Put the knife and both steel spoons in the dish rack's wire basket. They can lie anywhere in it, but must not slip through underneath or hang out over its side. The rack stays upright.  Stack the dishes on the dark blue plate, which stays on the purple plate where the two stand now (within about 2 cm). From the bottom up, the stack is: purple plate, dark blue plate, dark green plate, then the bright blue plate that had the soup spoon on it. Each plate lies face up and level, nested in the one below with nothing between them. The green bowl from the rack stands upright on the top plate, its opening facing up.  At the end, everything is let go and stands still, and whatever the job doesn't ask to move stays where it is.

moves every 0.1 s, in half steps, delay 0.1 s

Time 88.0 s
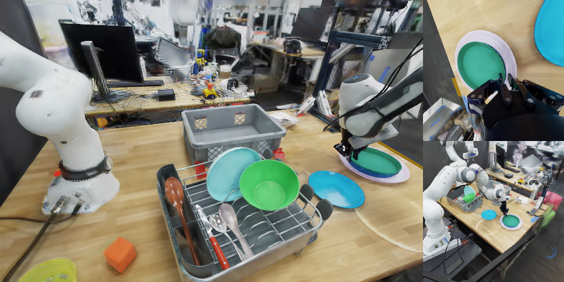C534 R648628410536593504407537491020e636493313

R484428482498500508500
R483430464496500516500
R485456441491500531500
R489480425489498544500
R493500420492496552500
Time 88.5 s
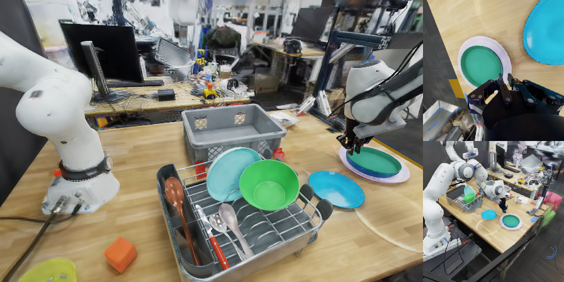C534 R644618403522598501403522492020e643484309

R496510420494496555500
R495512419497496556500
R492512421498496555500
R493506446501496539500
R494506452501496537500
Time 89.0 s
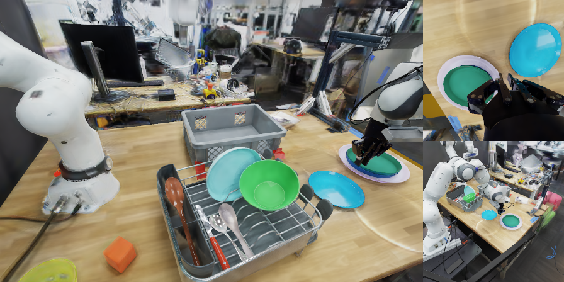C534 R643621390491600497401491492020e657477306

R491506459502496534500
R490506461502496534500
R499506475503498524500
R503504482504498518500
R501504486504500518500
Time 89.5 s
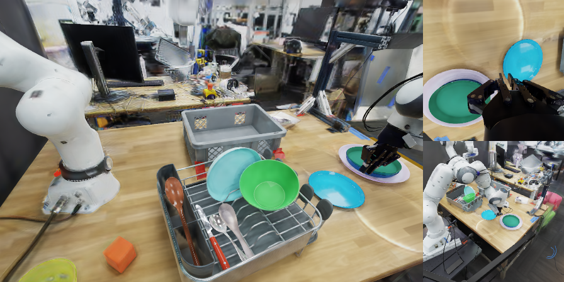C534 R642622382474596495404473491020e668475304

R497504488504500518500
R500506488503500517500
R504508491505500516500
R504510491504500514500
R502510492503500517500
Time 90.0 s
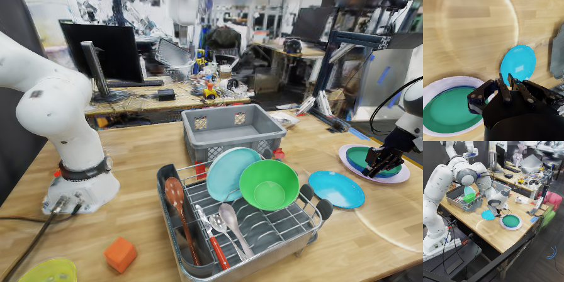C534 R640621377464593494407464491020e673475302

R503510498503500512500
R503510505504500510500
R502512511503500505500
R500512512
R500512512
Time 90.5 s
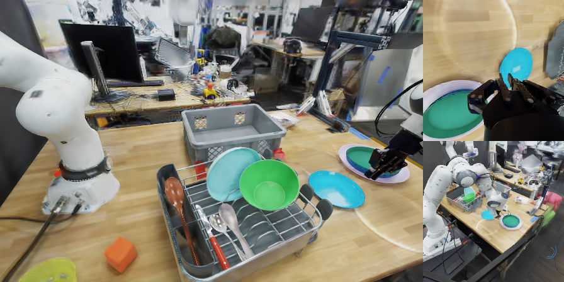C534 R641621376461592494409461491020e676475301

R501512513
R503512512
R504512514
R506510513
R505506511
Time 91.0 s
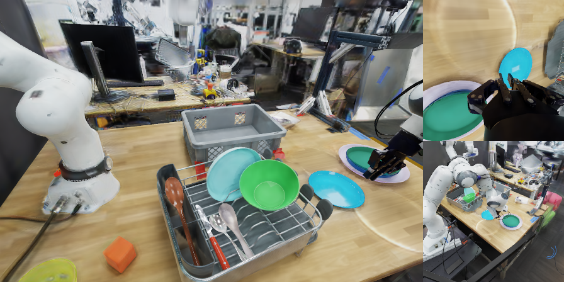C534 R640622376459591495409459491020e676476302

R504502507
R502500503
hold
hold
hold
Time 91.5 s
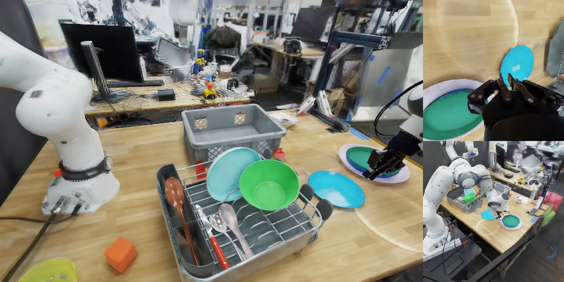C534 R641623377459591496409459491020e676477303

hold
R492516498
R486532497
R484542496
R486540497
R488536500
R490530504
R491524505
